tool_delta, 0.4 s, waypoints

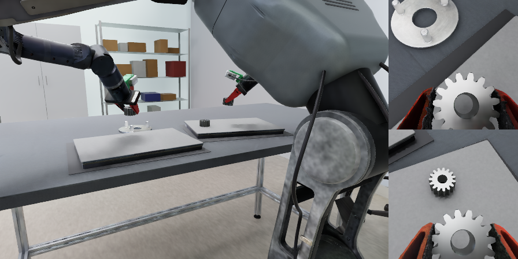R 140 121 1032, -71 68 19, 21 -5 98, 42. L -220 141 871, 15 70 69, 96 5 -26, 42. Camera 254, 0 23 97, 100 0 0

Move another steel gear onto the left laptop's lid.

R507502498499502499486 L499500500500501501486
